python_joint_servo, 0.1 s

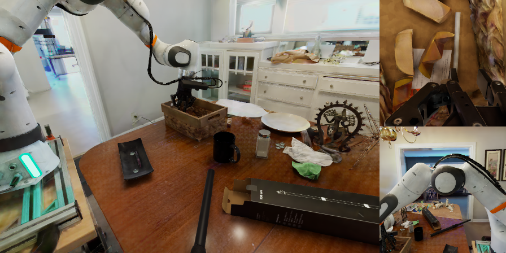R joints 16 45 -11 -91 13 123 -80, 620 86 74, -25 2 -97, -95 21 24, 32. Camera 134 -689 454, 51 73 -46, 80 -59 -6
arm.servo_j([0.275, 0.789, -0.188, -1.590, 0.233, 2.139, -1.396])
arm.gripper.move(0.032)

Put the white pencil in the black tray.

arm.servo_j([0.268, 0.842, -0.160, -1.562, 0.252, 2.172, -1.414])
arm.gripper.move(0.031)
